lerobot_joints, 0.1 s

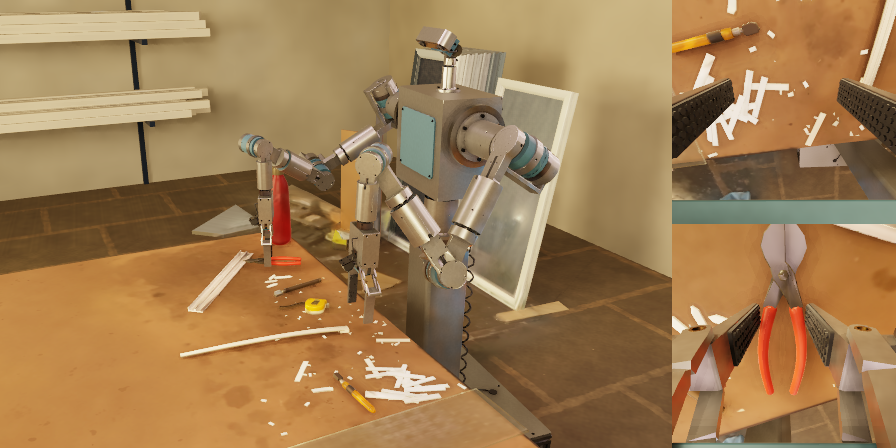R joints 149 -87 -110 -66 22 122 39, 480 -221 34, -1 -1 -100, -32 -95 1, 45. L joints -123 -79 109 -117 -33 140 -37, 421 393 134, 4 -3 -100, -1 -100 3, 92. Camera 947 1676 859, -32 -88 -34, -94 34 0
{"right_j1.pos": 149.0, "right_j2.pos": -87.1, "right_j3.pos": -110.1, "right_j4.pos": -65.5, "right_j5.pos": 21.6, "right_j6.pos": 121.6, "right_j7.pos": 38.6, "right_grip.pos": 48, "left_j1.pos": -123.4, "left_j2.pos": -79.4, "left_j3.pos": 109.2, "left_j4.pos": -117.3, "left_j5.pos": -32.7, "left_j6.pos": 140.0, "left_j7.pos": -37.2, "left_grip.pos": 99}

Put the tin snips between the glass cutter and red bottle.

{"right_j1.pos": 150.2, "right_j2.pos": -87.3, "right_j3.pos": -109.7, "right_j4.pos": -66.1, "right_j5.pos": 21.5, "right_j6.pos": 123.3, "right_j7.pos": 38.9, "right_grip.pos": 0, "left_j1.pos": -123.4, "left_j2.pos": -79.4, "left_j3.pos": 109.2, "left_j4.pos": -117.3, "left_j5.pos": -32.7, "left_j6.pos": 140.0, "left_j7.pos": -37.2, "left_grip.pos": 99}
